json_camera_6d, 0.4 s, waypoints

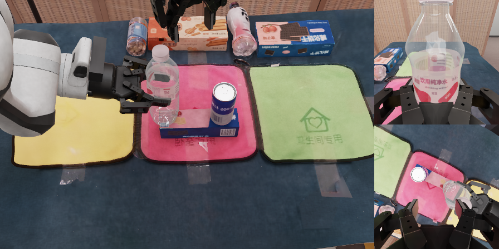R 8 -173 668, 3 58 82, -89 39 -24, 60. L -51 -76 804, 96 11 25, 4 85 -52, 54. Camera 813, 0 -52 -85
{"right": {"position": [0.008, -0.173, 0.668], "rotation": [0.459, 0.717, -0.524, -0.888, 0.390, -0.244], "gripper": 0.060}, "left": {"position": [-0.051, -0.076, 0.804], "rotation": [0.275, -0.514, -0.813, 0.038, 0.851, -0.524], "gripper": 0.054}}

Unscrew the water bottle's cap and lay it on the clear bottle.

{"right": {"position": [-0.011, -0.168, 0.663], "rotation": [0.431, 0.755, -0.494, -0.902, 0.368, -0.226], "gripper": 0.060}, "left": {"position": [-0.033, -0.076, 0.806], "rotation": [0.275, -0.513, -0.813, 0.042, 0.852, -0.522], "gripper": 0.014}}
